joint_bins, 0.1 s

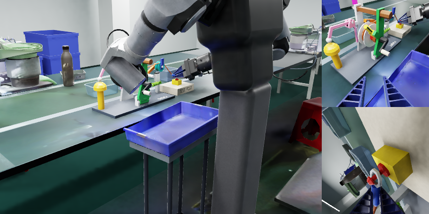R joints -4 -45 20 -103 151 -15 -138, 476 -233 91, 85 26 -47, -53 34 -78, 12. L joints 55 74 10 -117 0 -42 46, 244 280 205, 64 -72 -27, -74 -67 0, 29. Camera -569 1004 473, 64 -69 -33, -73 -68 1

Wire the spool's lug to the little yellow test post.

128 130 127 126 133 123 127 0 128 128 128 128 128 128 128 75
